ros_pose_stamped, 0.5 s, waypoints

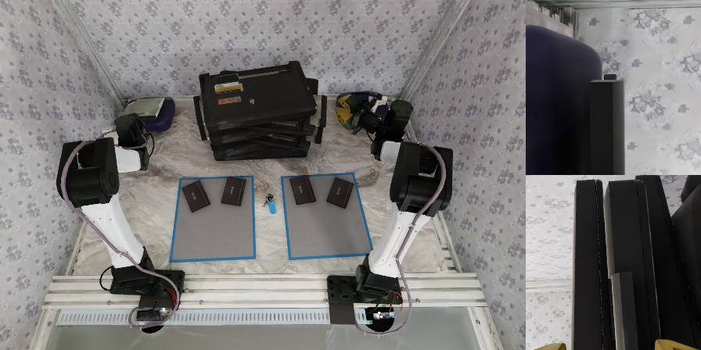R 518 -252 198, 65 75 -4, -6 0 -100, 32. L 516 448 112, 87 42 -26, 26 6 96, 11. Camera -121 -32 853, 50 2 -87, 3 -100 -1
right_pose: {position: {x: 0.5182, y: -0.2516, z: 0.1983}, orientation: {x: -0.671, y: 0.268, z: -0.227, w: 0.653}}
right_gripper: {position: 0.0323}
left_pose: {position: {x: 0.5156, y: 0.4480, z: 0.1121}, orientation: {x: 0.441, y: 0.659, z: 0.525, w: 0.309}}
left_gripper: {position: 0.0114}

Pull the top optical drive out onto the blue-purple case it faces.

right_pose: {position: {x: 0.5077, y: -0.2533, z: 0.1873}, orientation: {x: -0.668, y: 0.241, z: -0.223, w: 0.668}}
right_gripper: {position: 0.0328}
left_pose: {position: {x: 0.5264, y: 0.4505, z: 0.1146}, orientation: {x: 0.433, y: 0.655, z: 0.535, w: 0.312}}
left_gripper: {position: 0.0000}
